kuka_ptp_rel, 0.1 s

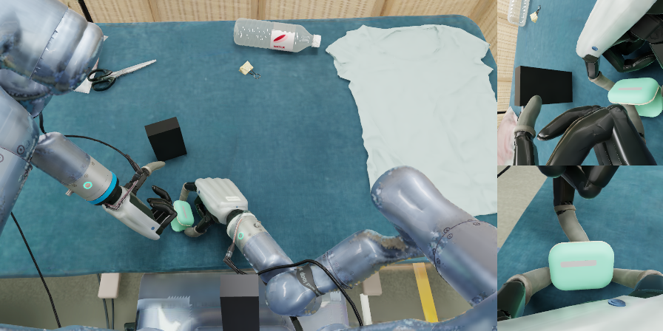R joints 61 -129 5 -76 -38 72 -20, 279 114 12, -18 77 -62, 97 25 2, 52, tips -4 91 127, -13 136 145, -27 84 109, -35 83 78, -49 86 64. L joints -105 -90 69 -93 99 70 108, 308 143 83, 76 -16 -63, -65 -21 -73, 92, tips 29 70 138, 40 149 145, 49 71 98, 49 79 70, 60 81 55. Camera 10 0 734, 47 -2 -88, -2 -100 1

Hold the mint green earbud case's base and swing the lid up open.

R: GRIP(2.2)
L: PTP_REL {A1 -0.57, A2 0.06, A3 -0.04, A4 -0.02, A5 0.07, A6 0.02, A7 -0.57}
L: GRIP(97.4)
